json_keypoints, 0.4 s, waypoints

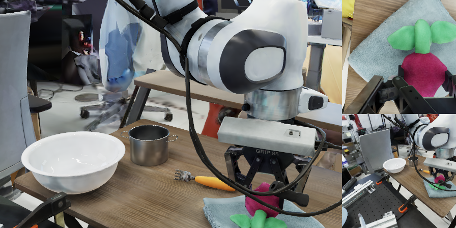R 563 -131 53, -1 -1 -100, -25 97 -1, 51. Camera -37 -376 459, 75 56 -36, 60 -80 0
{"arm": {"points": [563.6, -129.6, 173.4, 572.0, -165.4, 53.8, 553.9, -96.7, 53.0]}}

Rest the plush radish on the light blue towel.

{"arm": {"points": [572.5, -132.0, 163.5, 576.7, -147.2, 43.5, 568.1, -116.5, 43.5]}}
